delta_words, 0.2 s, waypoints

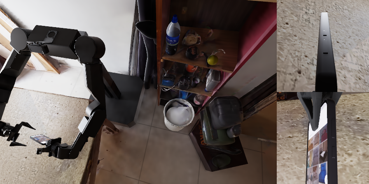R -790 894 114, 82 49 -29, -33 0 -94, 99. L -688 932 83, -89 31 33, 20 -38 90, 11. Camera 1068, -11 91 39, 99 12 0

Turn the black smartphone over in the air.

R down 1 tipaway 0 open 1 L left 5 up 6 near 4 tipnear 19 cw 6 tipleft 9 close 11
